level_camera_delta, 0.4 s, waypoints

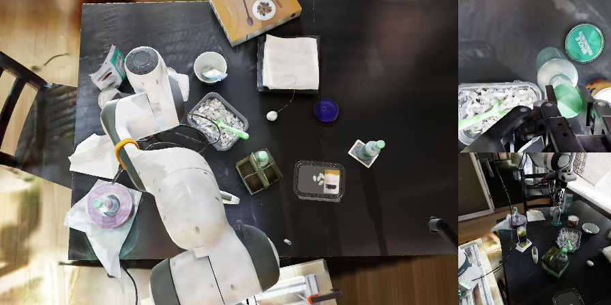R -197 1100 333, -4 100 -1, -72 -2 69, 26. Camera 1352, 0 98 18, 100 0 0

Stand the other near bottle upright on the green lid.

R432543543501496495474
